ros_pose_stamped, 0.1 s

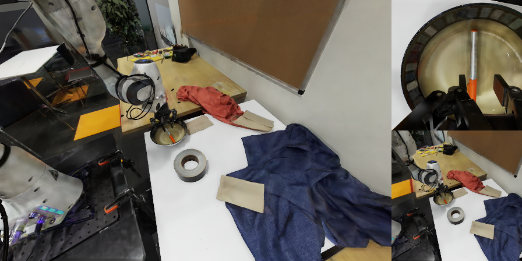R 459 146 77, 2 0 -100, 100 -5 2, 39. Camera 338 -430 603, 31 63 -71, 85 -53 -10
pose: {position: {x: 0.4595, y: 0.1459, z: 0.0772}, orientation: {x: 0.723, y: 0.691, z: 0.006, w: 0.005}}
gripper: {position: 0.0395}

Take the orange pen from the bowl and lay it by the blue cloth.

pose: {position: {x: 0.4576, y: 0.1446, z: 0.0812}, orientation: {x: 0.719, y: 0.695, z: 0.002, w: 0.002}}
gripper: {position: 0.0405}
